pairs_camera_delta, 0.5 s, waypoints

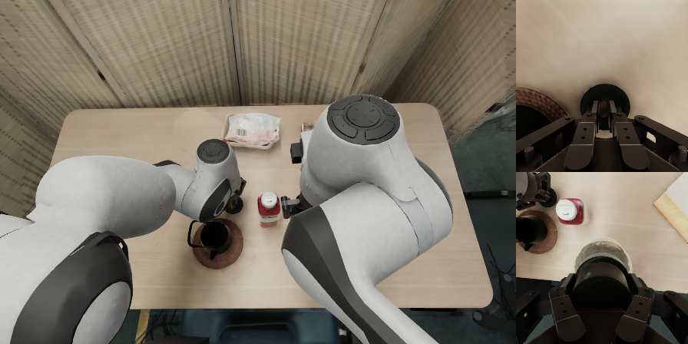R 110 84 585, 2 42 91, 99 -10 2, 61. L -82 96 918, 4 43 90, 67 -68 29, 11. Camera 901, -3 -42 -91

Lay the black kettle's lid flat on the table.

R: position x=+0 y=+0 z=+0 rotation rx=+0.2 ry=+0.3 rz=-0.4 grip=-40 | L: position x=-2 y=-6 z=+2 rotation rx=+0.3 ry=-0.8 rz=+0.0 grip=-11
